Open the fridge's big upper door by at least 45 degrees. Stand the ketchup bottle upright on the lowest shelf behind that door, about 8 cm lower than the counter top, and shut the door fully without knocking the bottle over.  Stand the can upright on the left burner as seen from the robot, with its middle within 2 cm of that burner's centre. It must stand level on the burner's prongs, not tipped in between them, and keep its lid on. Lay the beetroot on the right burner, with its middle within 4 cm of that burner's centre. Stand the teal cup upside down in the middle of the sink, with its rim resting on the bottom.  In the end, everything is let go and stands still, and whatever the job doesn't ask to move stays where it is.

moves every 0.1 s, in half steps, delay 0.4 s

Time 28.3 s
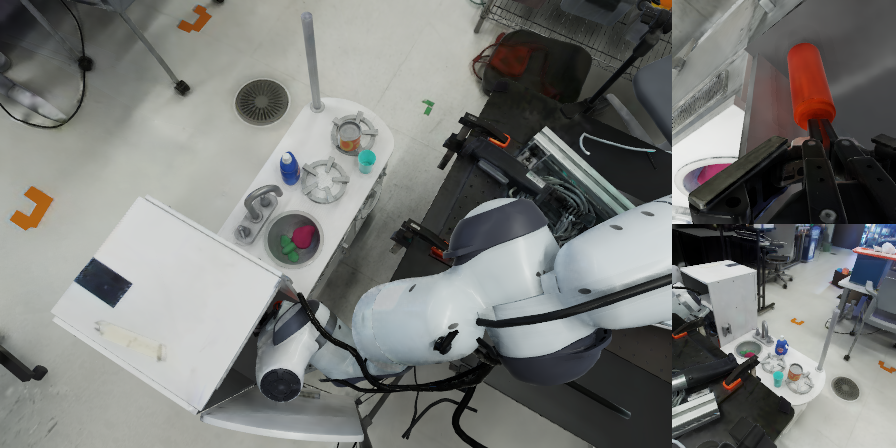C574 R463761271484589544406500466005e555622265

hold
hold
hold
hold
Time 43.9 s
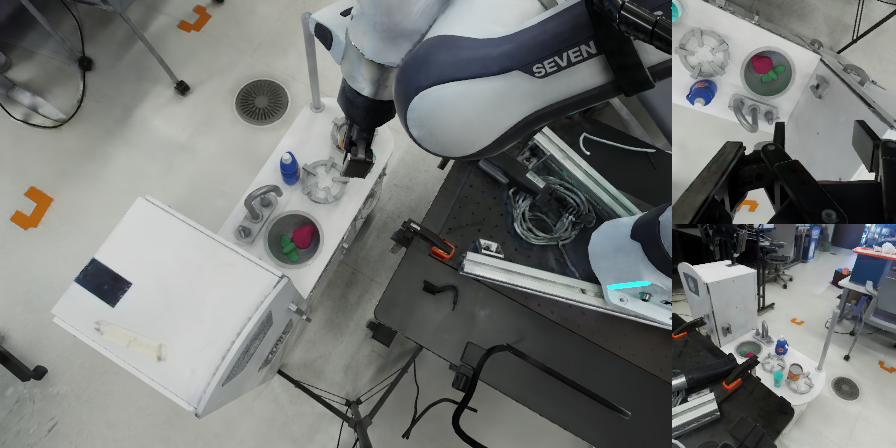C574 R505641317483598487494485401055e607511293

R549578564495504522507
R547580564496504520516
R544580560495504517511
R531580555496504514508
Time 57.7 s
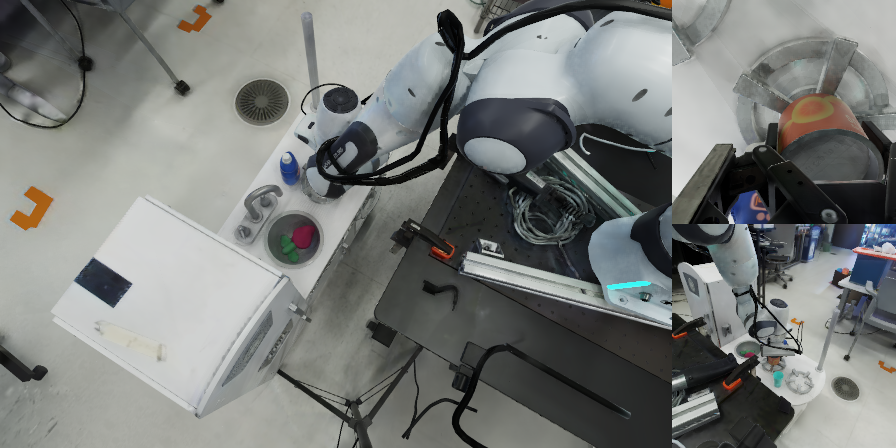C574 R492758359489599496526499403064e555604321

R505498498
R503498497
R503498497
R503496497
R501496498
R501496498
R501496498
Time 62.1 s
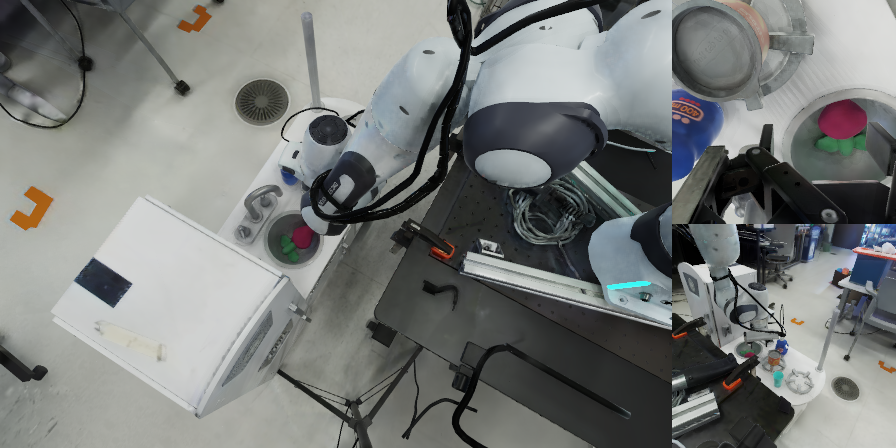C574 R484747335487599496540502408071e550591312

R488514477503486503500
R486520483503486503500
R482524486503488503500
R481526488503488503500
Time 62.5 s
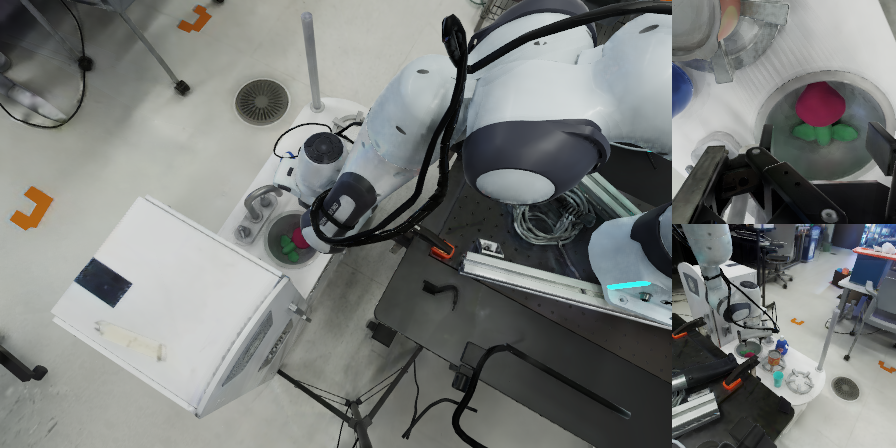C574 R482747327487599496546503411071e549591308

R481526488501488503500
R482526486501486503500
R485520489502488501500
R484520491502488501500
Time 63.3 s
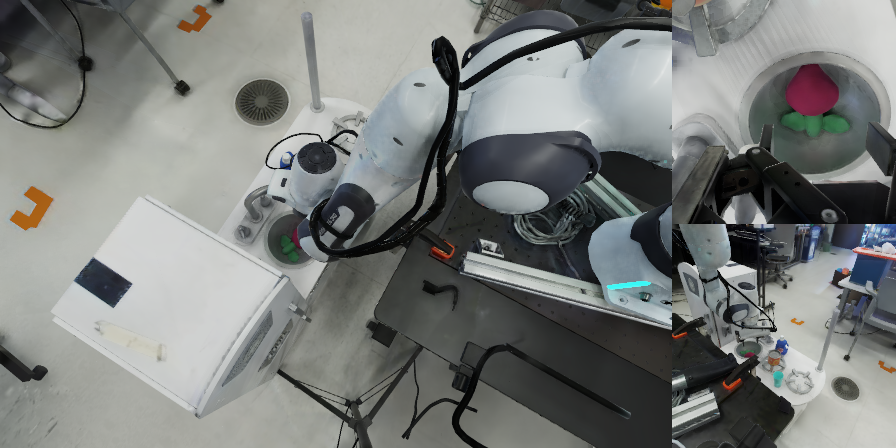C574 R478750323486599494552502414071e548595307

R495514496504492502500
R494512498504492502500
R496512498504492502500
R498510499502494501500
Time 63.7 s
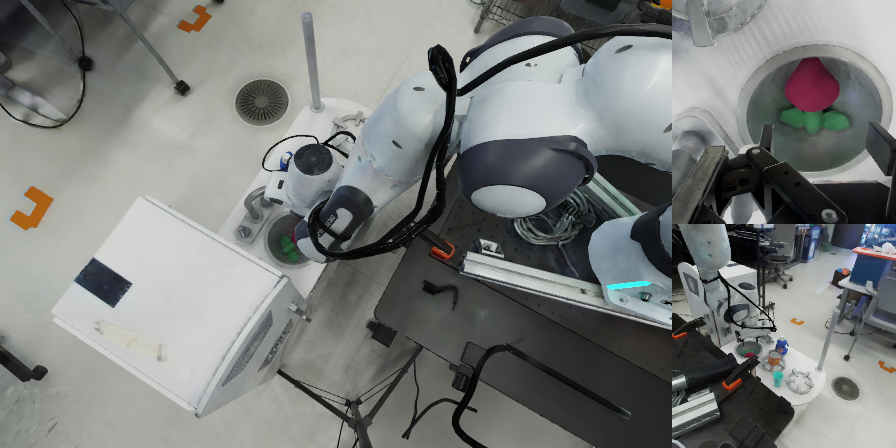C574 R477751322486599494553502415071e548596307

R499508502
R498504504
R500502504
R500498504
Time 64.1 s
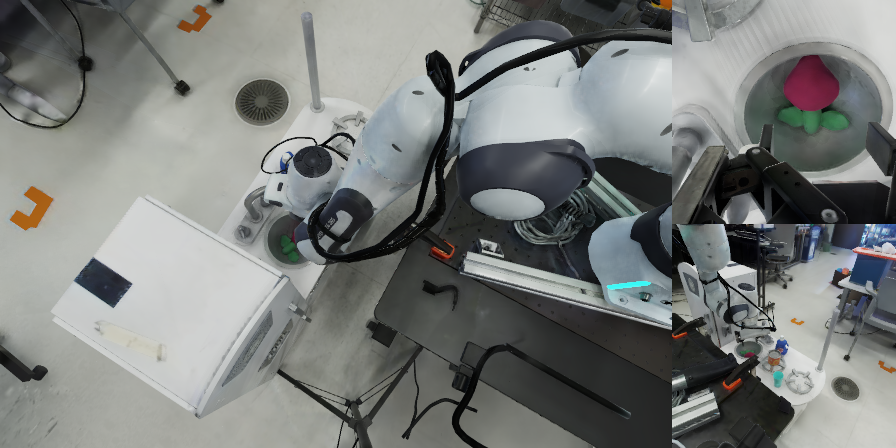C574 R476752321486599494555503417071e548597306

hold
hold
hold
hold
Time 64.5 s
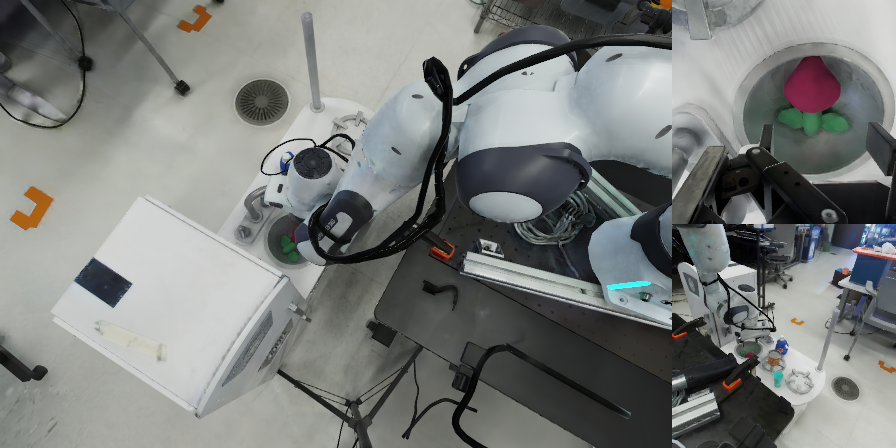C574 R476753321486599494556503417071e548599306

R498528499500502500500
R498556499499504502500
R496580498
R496588498499506502500
R492578499499506502500
R489566500499506502500
R485552500499506502500
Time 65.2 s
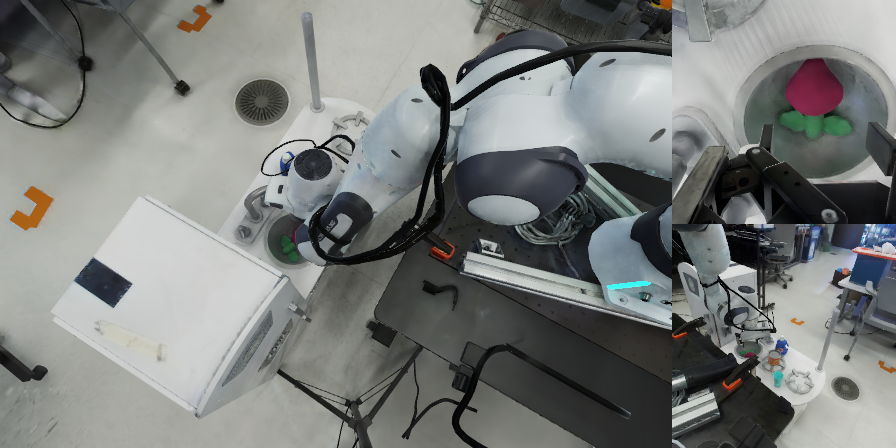C574 R476756322486599494556503417071e549601306

R486544503500506500500
R486536503500506500500
R490528502498506499500
R493526501498506499500
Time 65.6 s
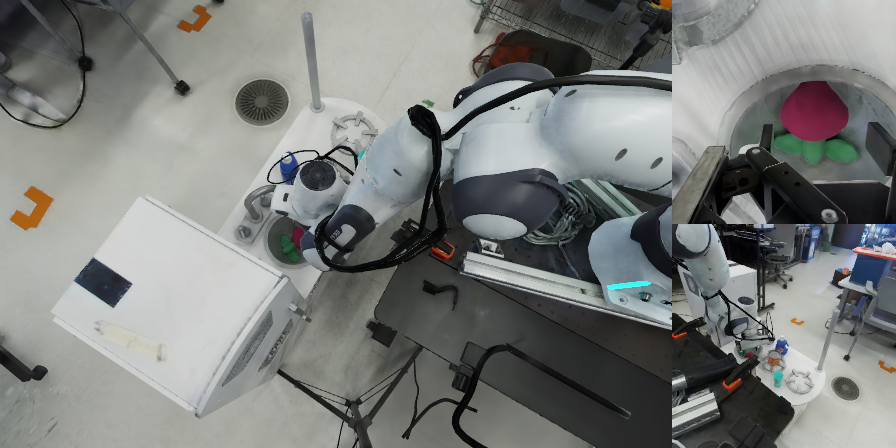C574 R477767321485599494556504417071e551613305

R495524502498508499500
R495526502500508500500
R497522503500506500500
R498518504
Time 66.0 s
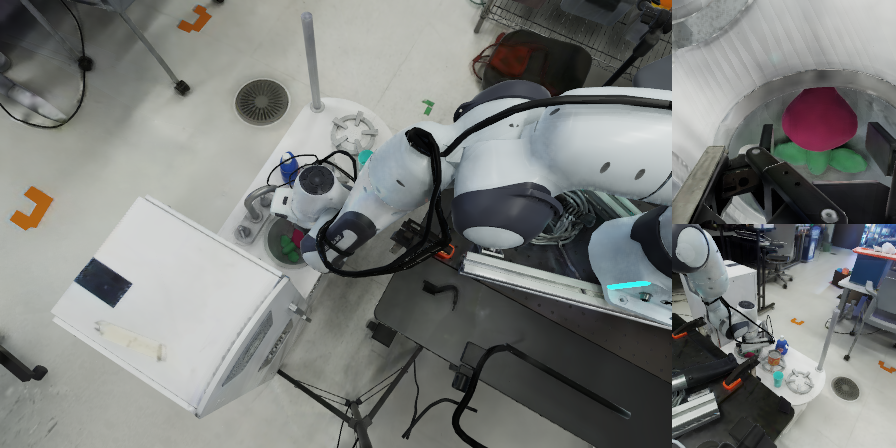C574 R476771321485599494556504417071e553619304

R498514504
R498510504499506497500
R498508504499506497500
R498506504499506497500
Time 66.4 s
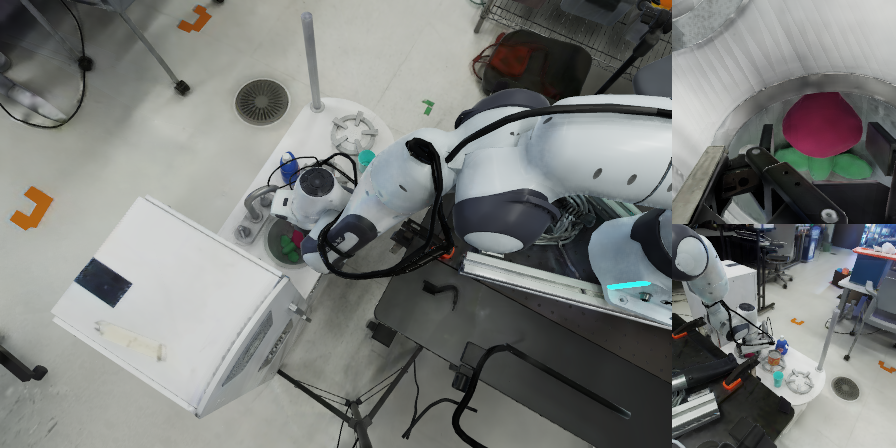C574 R476774321484599494555504417071e554622303

R500506504
R502508505
R507506503
R509508499
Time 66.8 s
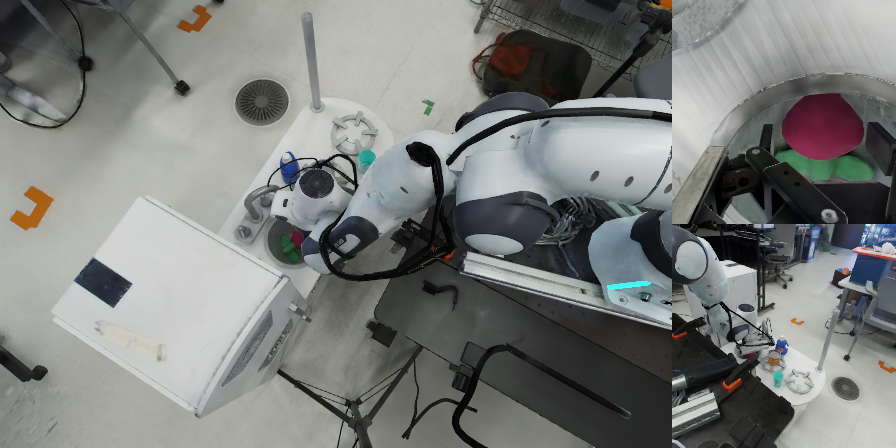C574 R475774321484599495555504416071e555624303

R510508498
R509508495
R508508492
R507506494
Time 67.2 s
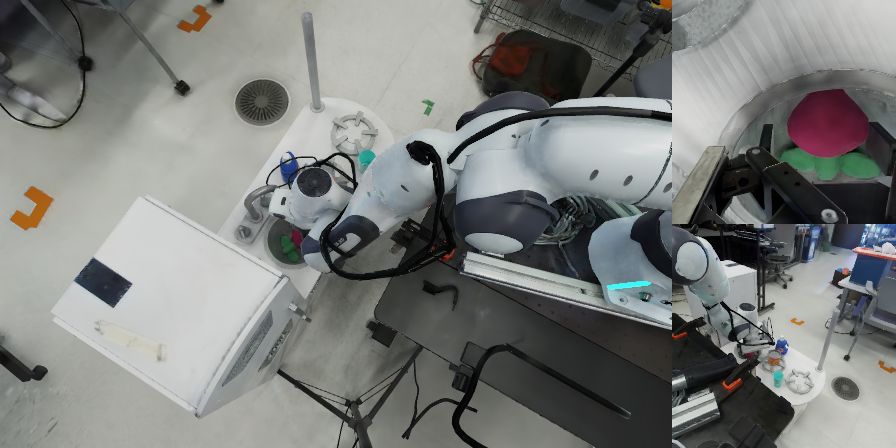C574 R474774322484599495553504416071e555624303

R505506493
R504504495
R504504495
R503502497
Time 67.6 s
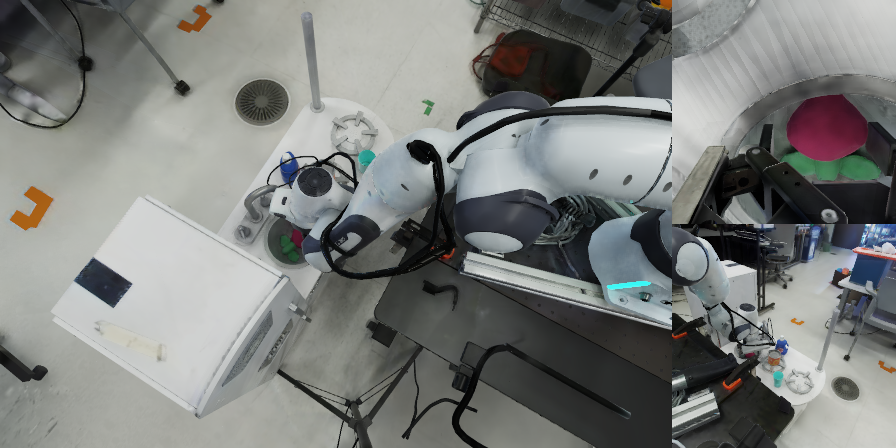C574 R475774322485599495553504416071e555624304

R503502499
hold
hold
hold
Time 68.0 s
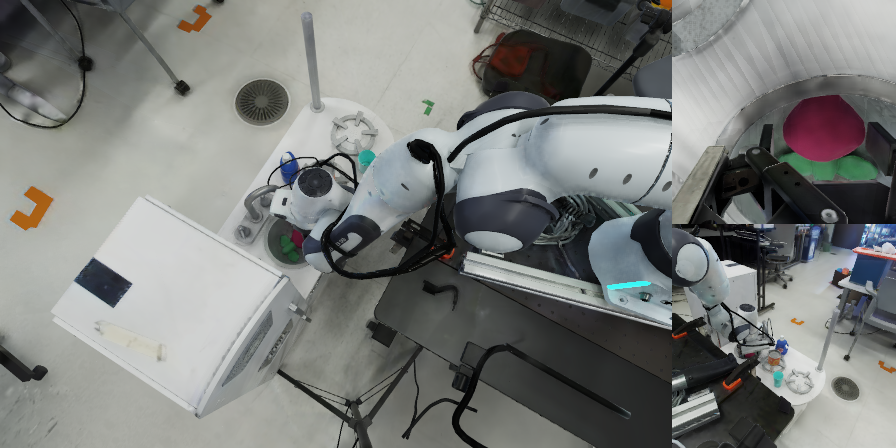C574 R475775321485599494553504415071e555624304

R500500500500500500482
R500500500500500500482
R500498500500500500485
R497498501500500500494
R497496501
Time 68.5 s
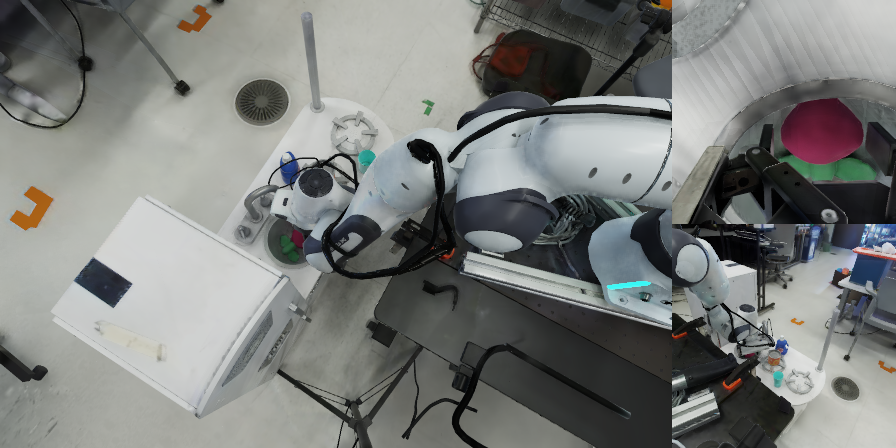C574 R476775321485599494553503415070e556625304

R497496503
R495496502
R495496502
R495494502
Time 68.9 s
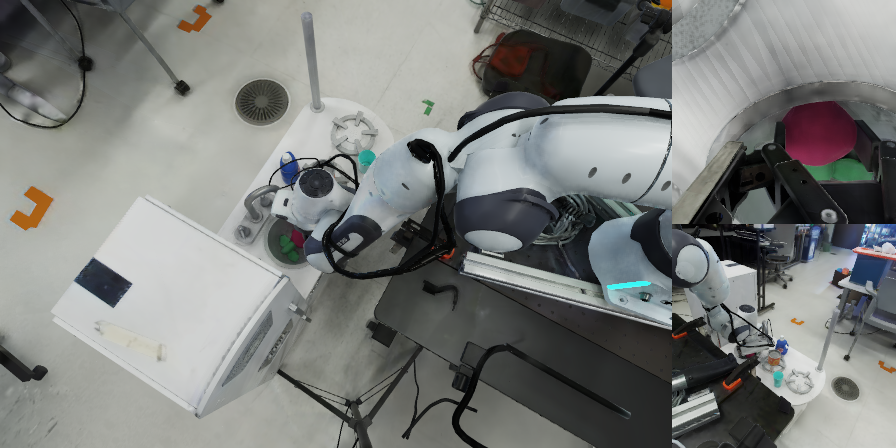C574 R476775321485599494553503415053e556625304

R495494502
R495494502
R493472501
R493450501
R495432502
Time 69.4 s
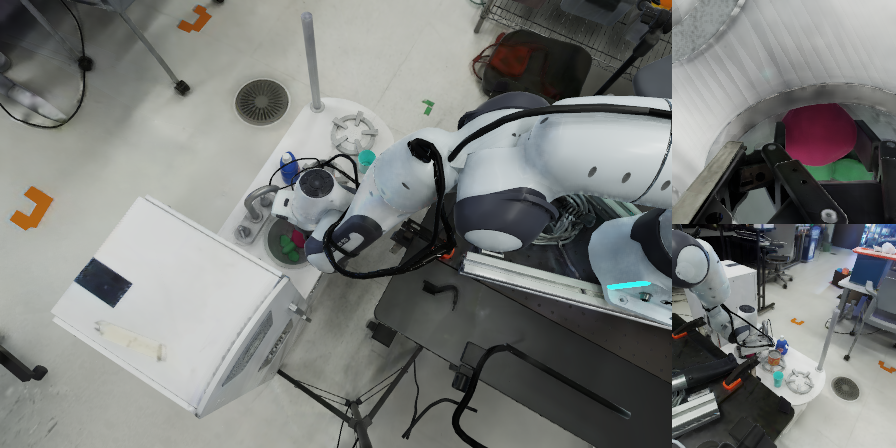C574 R476776321485599494553503415053e556624304

R497416501
R502422501
R507432499
R512450498
R512466497
R512476498
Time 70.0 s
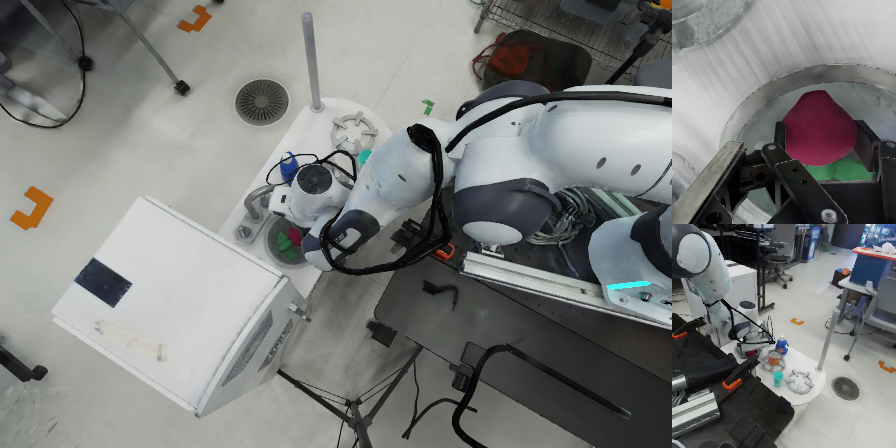C574 R474770322484599494553504415053e554619305

R509480499
R504482500
R502482501
R502482501
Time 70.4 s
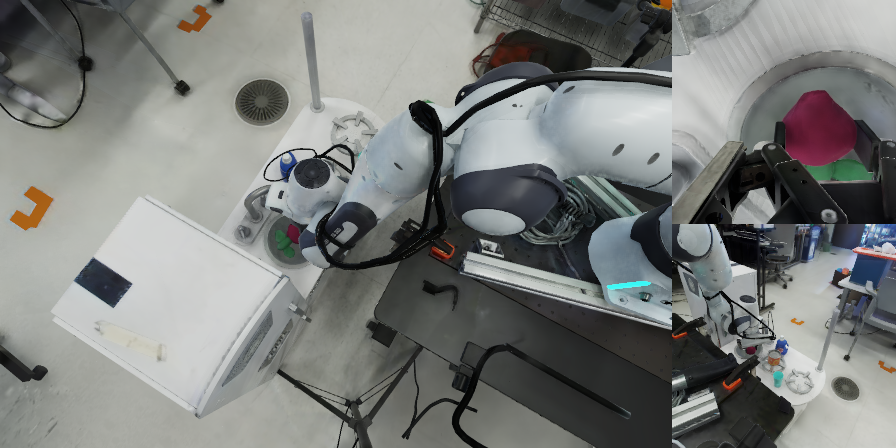C574 R475765322485599494553503415053e551613306

R502486501
R503492499
hold
hold
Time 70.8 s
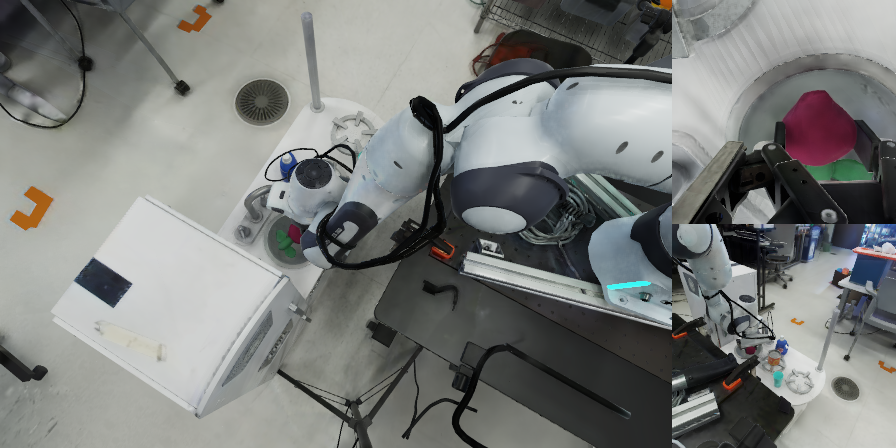C574 R475764321485599494553503415053e551611306

R500504500
R499504502
R497504501
R497504501
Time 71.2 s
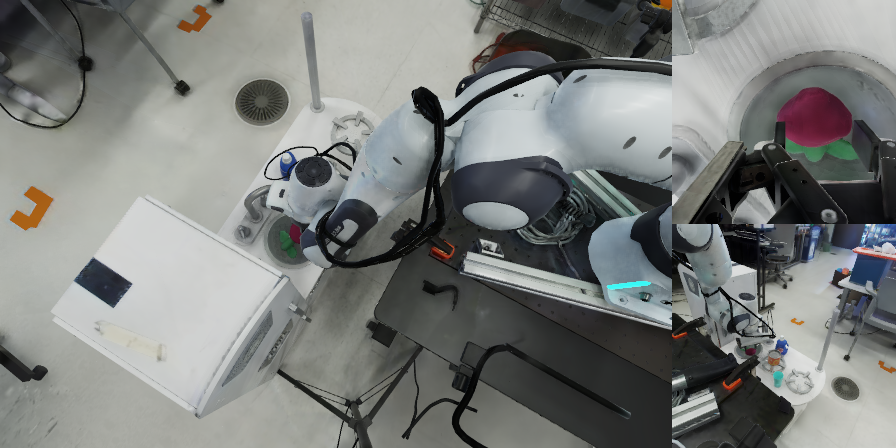C574 R476762321485599494553503415053e550609307

R496504500
R496504500
R496504500
R497504501
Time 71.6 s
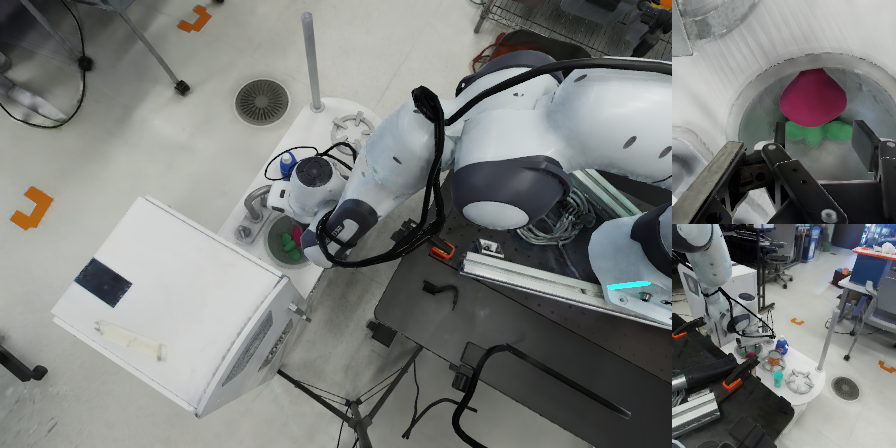C574 R476762321485599494553503416053e550608307

R497504501
R497504501
R497504501
R497504501
R496504500
R496504500
R497502501
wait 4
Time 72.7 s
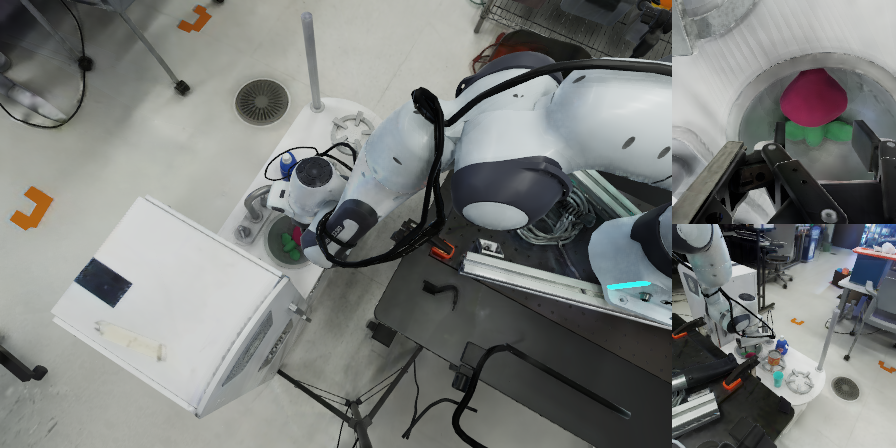C574 R476763321485599494553503416053e551609307

R500506500502498501507
R500512500502494501507
R501520498502492501518
R501526498502492501512
R501534498502492501510
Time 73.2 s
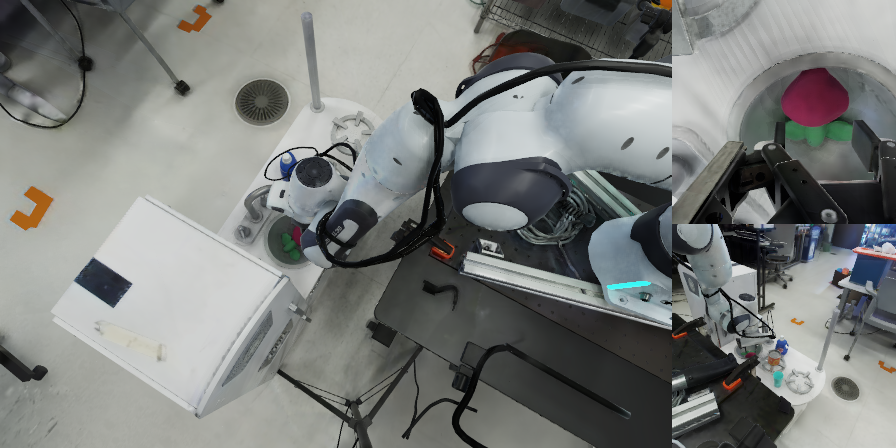C574 R475763322485599494553503416054e551610307

R498540499502492501500
R497544501502494501500
R496546500
R496536500
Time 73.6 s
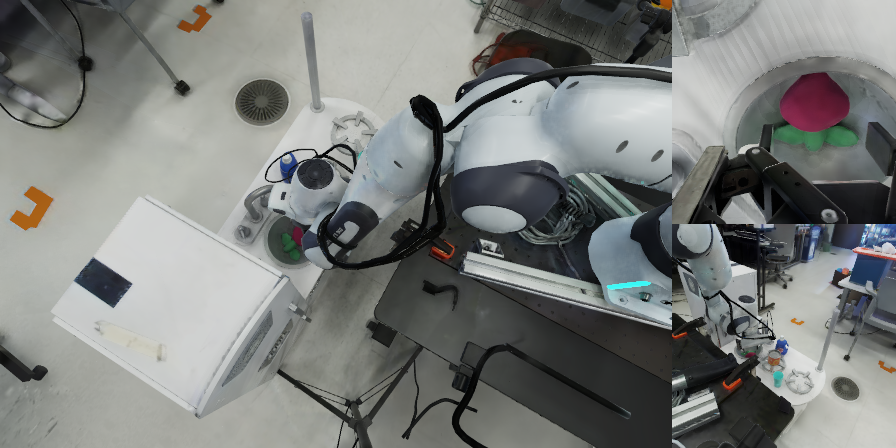C574 R476765321485599494556504417072e551612306

R496530498
R496524498
R496516498
R496510498
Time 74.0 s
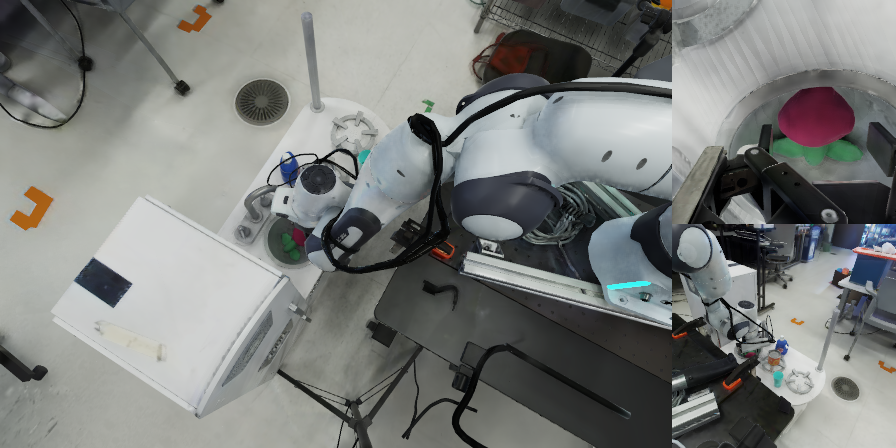C574 R476771321484599495557505418073e553618306

R497506497
R499504497
R500504496
R502502496
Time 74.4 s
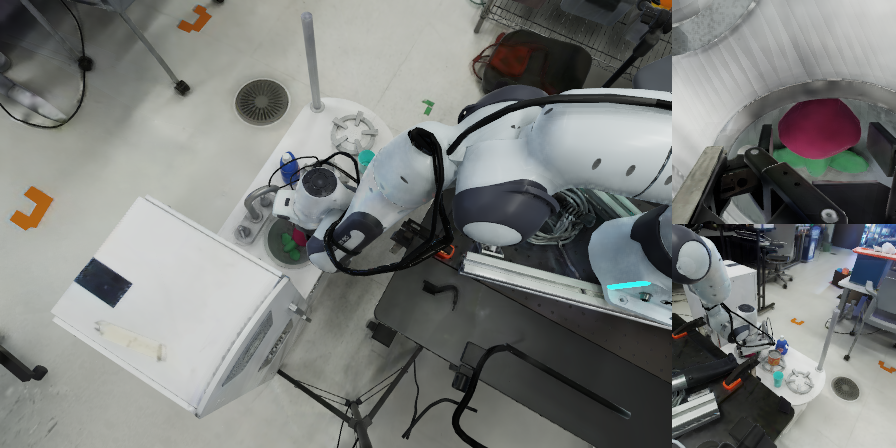C574 R476774322483598495557506418073e555623305

R502502496501498498484
R503502499501500498484
R503502499501500498487
hold
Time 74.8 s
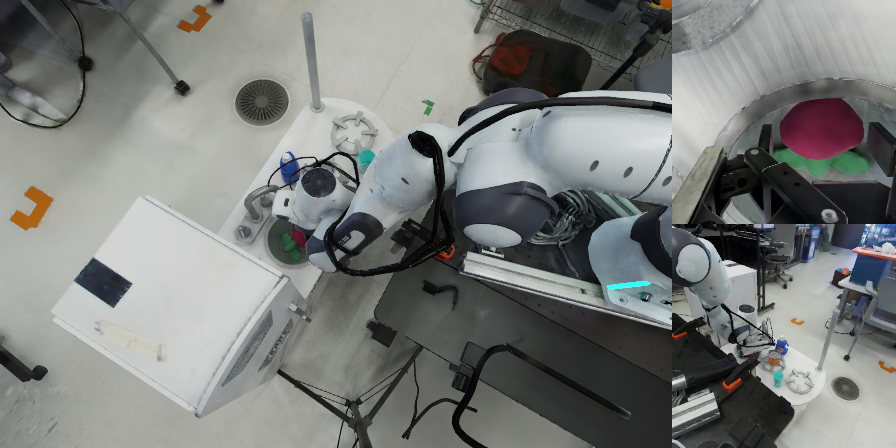C574 R475775322483598495558505419073e556624305

hold
hold
hold
hold
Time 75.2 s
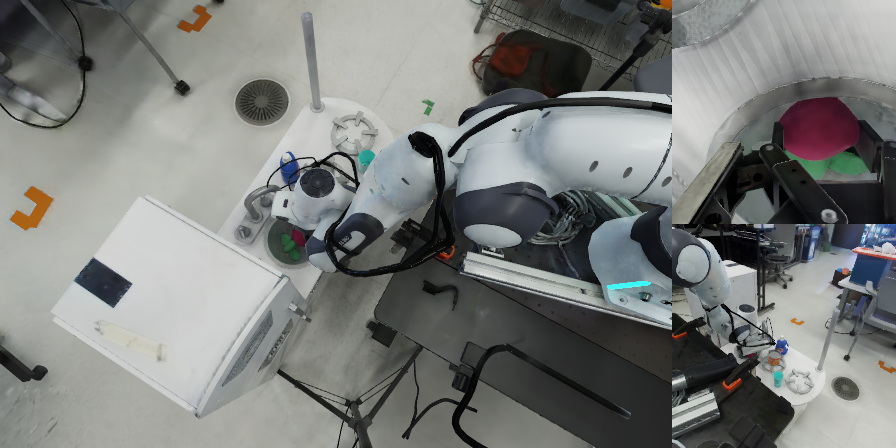C574 R476775321484599494559505419056e556624305

hold
hold
hold
R503500499500510500500
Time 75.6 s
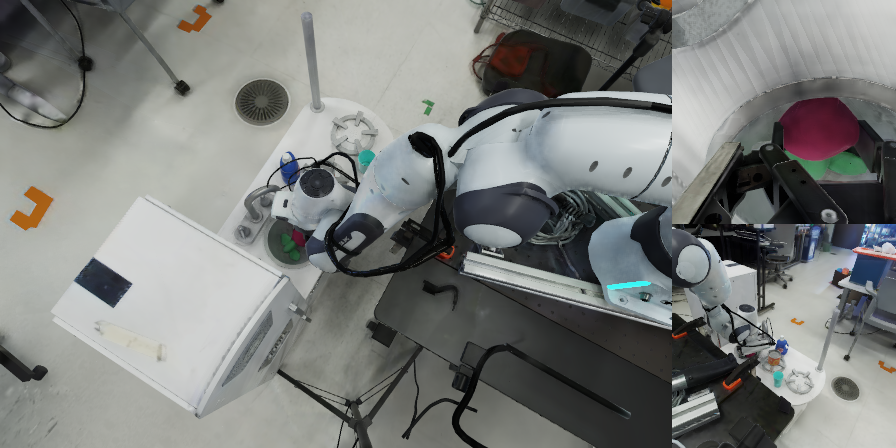C574 R476775321484599494559505419056e556624305

R503500497499520497500
R504498495497528497500
R505498493495532496500
R506498492494536498500
R508498492495536496500
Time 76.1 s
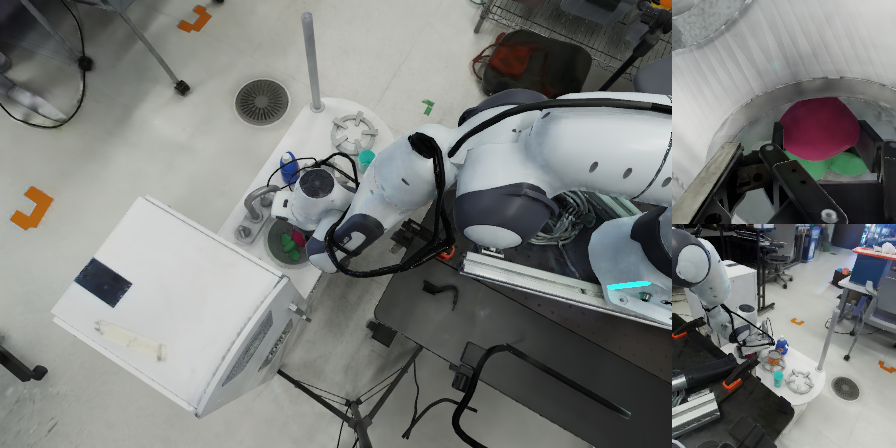C574 R476775321484599495556505418056e556624305

R507498494495536496500
R509496493495536496500
R508496492495538496500
R509496493495538496500
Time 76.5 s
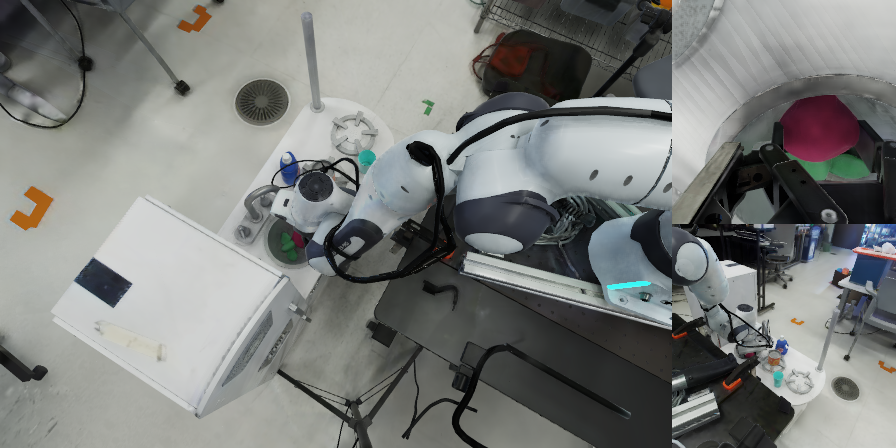C574 R476775320485599496543503410056e555624303

R509496493495536496500
R509496493495536496500
R511496496495532496500
R511496496495530496500
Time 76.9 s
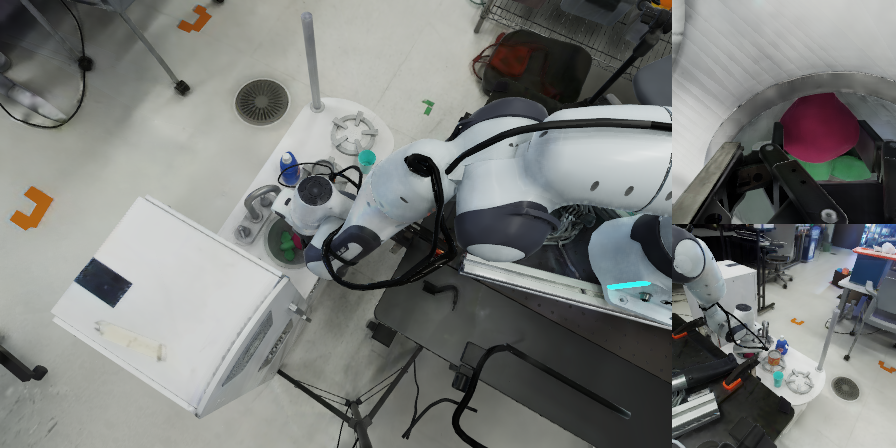C574 R476775319486599497526500404056e555624300

R510494498495524496500
R509494499497518497500
R509494499497512497515
R508494501496508498515
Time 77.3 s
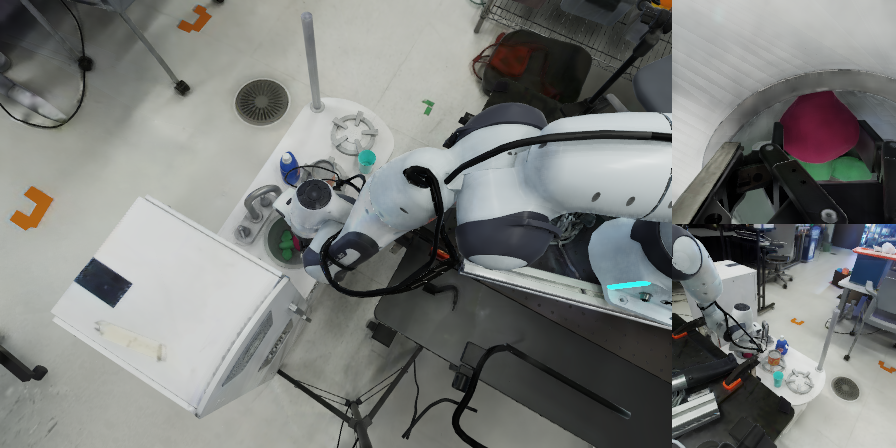C574 R476775318486599497510499400056e554624298

R508494501496504498512
R508494501
R508494501
R506494501
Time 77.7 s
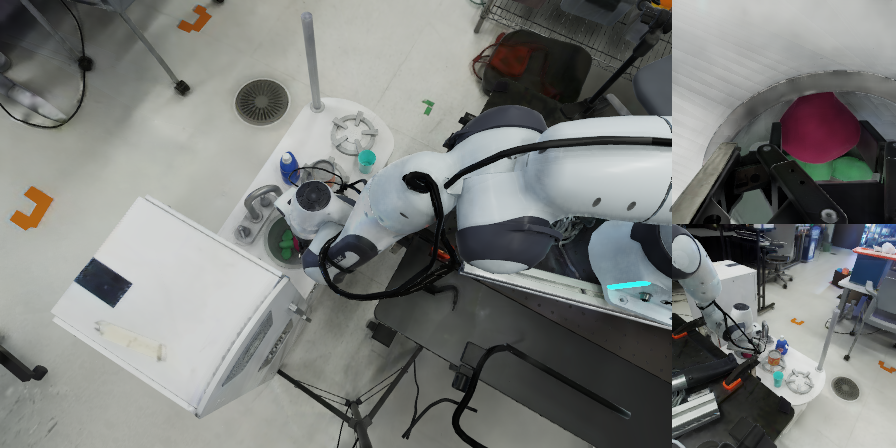C574 R476775317487599498502498400063e554624297

R506494501
R506494501
R504496500
R504498500
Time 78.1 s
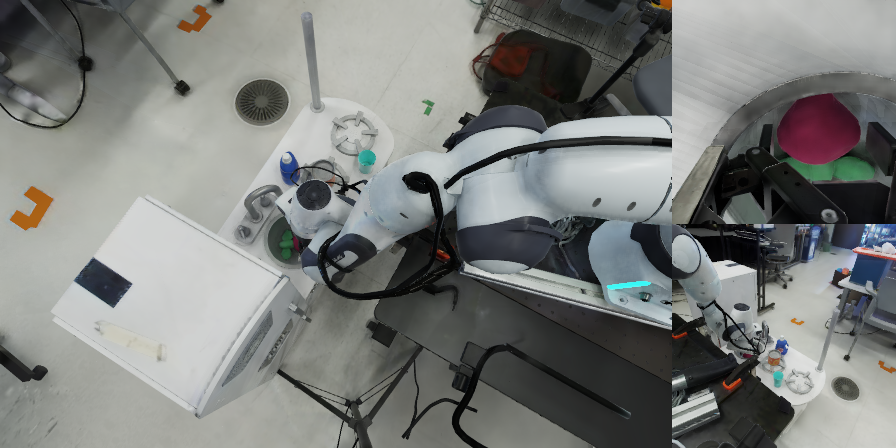C574 R477775317487599497499497400071e554624297

hold
hold
hold
hold
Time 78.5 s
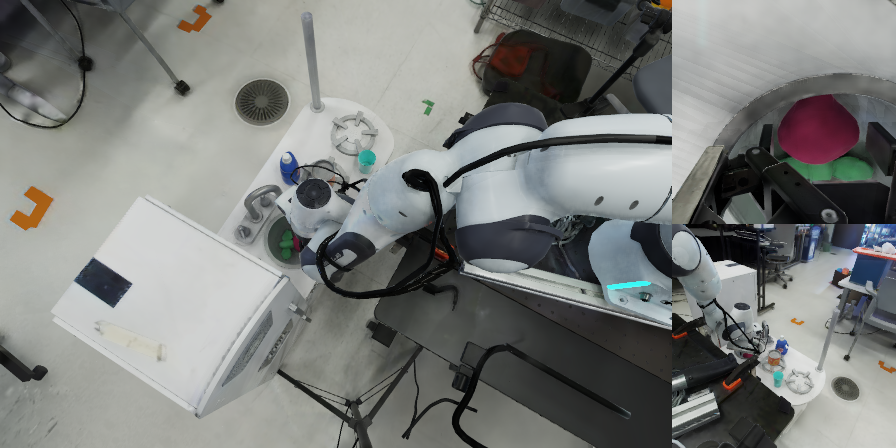C574 R477775317487599497500497400071e553623297

R496500498
R496500498
R496500498
R496500498
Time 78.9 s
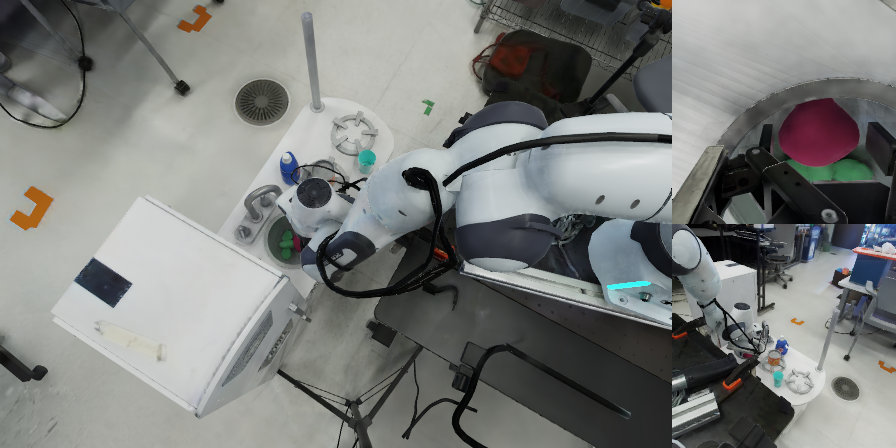C574 R478775318488599496501496400071e553622298

R496500498
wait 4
R497506501504488500500
R497508503507476499500
R497510503507472499500
R496512505507474499500
R496514505505482498500
R498514506503488499500
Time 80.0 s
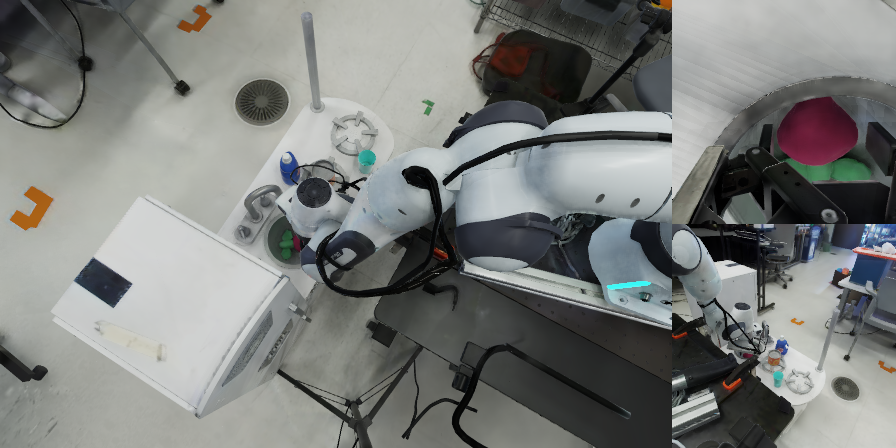C574 R478775317488599496503496400071e553622298

R498514506
R498514506
R498514504
R497514501
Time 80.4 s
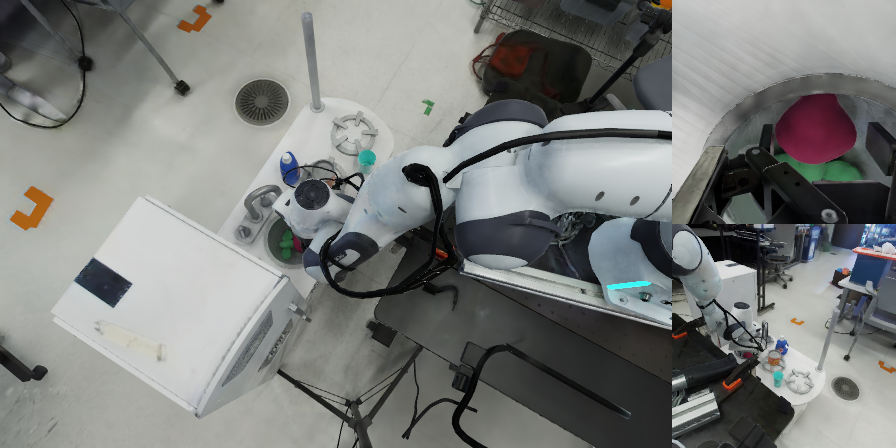C574 R477775317489599497516499401071e553622299

R498514499
R498512499
R497508501
R502506501
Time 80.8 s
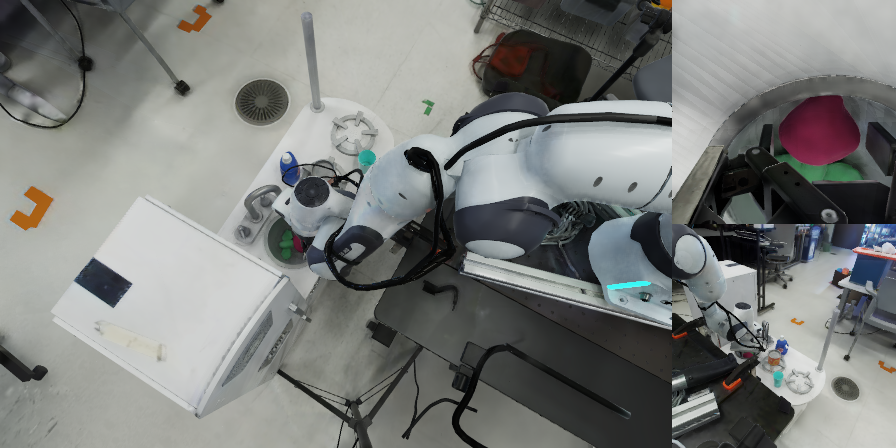C574 R477775318489599497518499402071e554623301

R509510499
R514512497
R517512496
R515512496
